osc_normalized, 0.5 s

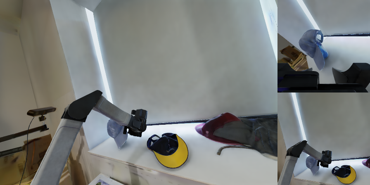R 473 103 104, 39 90 -21, 72 -44 -53, 74. Camera 38 -399 354, 80 60 2, 58 -77 -26

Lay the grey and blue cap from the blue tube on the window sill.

[-0.001, 0.368, -0.145, 0.168, -0.073, 0.129, -0.74]
